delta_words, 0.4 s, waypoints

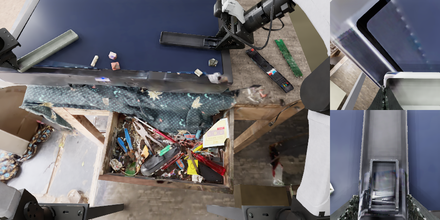R 169 421 438, -60 79 9, 13 -2 99, 47. L -431 423 343, -11 99 8, 70 2 72, 2. Camera 552, 0 90 43, 100 0 0

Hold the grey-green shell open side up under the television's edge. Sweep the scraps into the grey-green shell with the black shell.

R right 24 up 23 near 7 tipaway 11 ccw 3 tipright 2 close 44 L right 38 up 40 near 35 tipaway 1 cw 18 close 2
